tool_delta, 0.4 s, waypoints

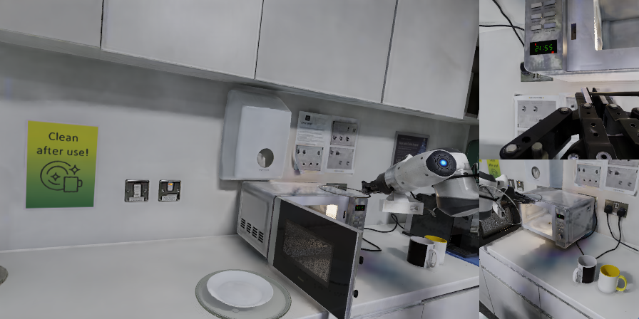R 474 171 1046, -11 41 90, -99 0 -12, 8. Camera 474, 1 10 99, 99 -11 0

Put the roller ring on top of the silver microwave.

R468503574500501499492
